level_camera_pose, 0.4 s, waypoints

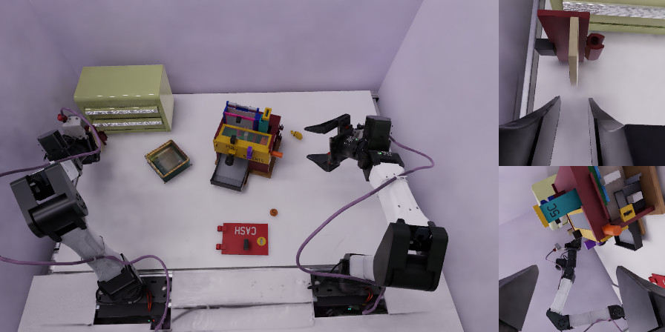R 188 735 517, -60 48 64, 19 86 -47, 87. L -527 892 590, -6 54 84, 100 -3 9, 31. Camera 958, 1 86 51, 100 -1 0
R547684379440548564519586453087 L368723397494554584600497509031

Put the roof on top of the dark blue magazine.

L367722403493549587600500508030
